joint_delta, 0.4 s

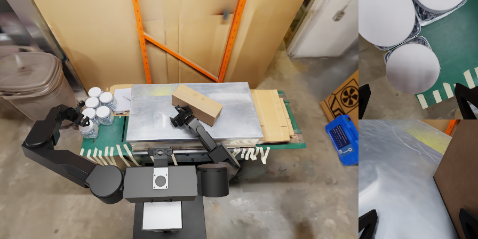R joints -26 24 33 -103 -26 5 48, 499 -76 199, 73 50 -48, 63 -75 18, 98. L joints 85 -63 -112 54 89 -34 -53, 475 531 169, 17 -9 -98, -44 -90 1, 100. Camera -185 -48 1254, 52 -3 -86, -4 -100 2

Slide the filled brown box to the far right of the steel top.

R475536469564471526472502
